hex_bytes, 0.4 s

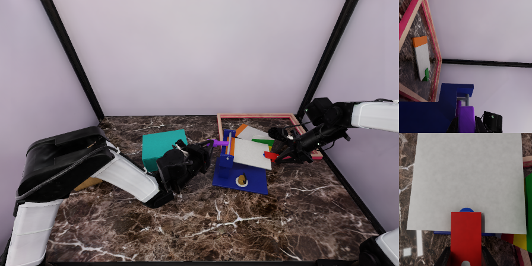R 265 447 395, -62 78 11, 18 0 98, 28. L 36 423 434, 59 -5 80, -11 -99 2, 14. Camera 581, -1 65 76, 100 1 0

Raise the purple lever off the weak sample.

7FE7F9804800800800FFF800800800800800800F12
